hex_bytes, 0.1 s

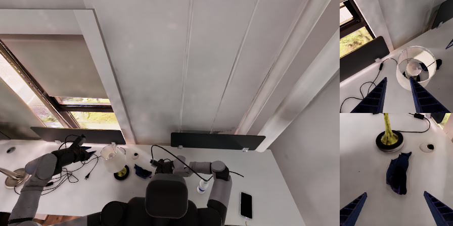R -134 1153 450, -75 64 16, 25 5 97, 103. L -482 836 460, 34 67 67, 84 10 -53, 44. Camera 1293, 0 73 68, 100 0 0

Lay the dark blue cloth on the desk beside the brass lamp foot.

8018067FD800800800002800800800800800800914
